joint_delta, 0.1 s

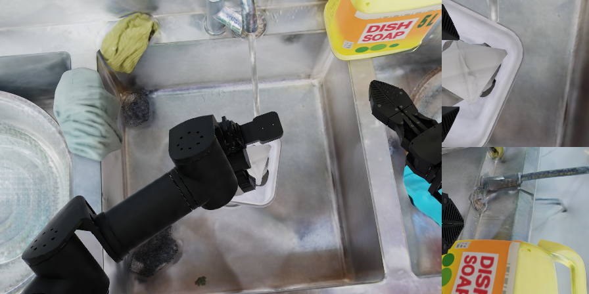R joints 25 -25 -28 -134 -30 36 29, 473 -310 395, 87 40 -29, 42 -91 0, 0. L joints -46 4 -68 -75 -13 67 -53, 437 -89 124, 8 -23 -97, -98 -17 -4, 78. Camera 155 -10 1229, 28 -3 -96, -10 -100 0

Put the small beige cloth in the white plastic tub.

L497502498496502502500501
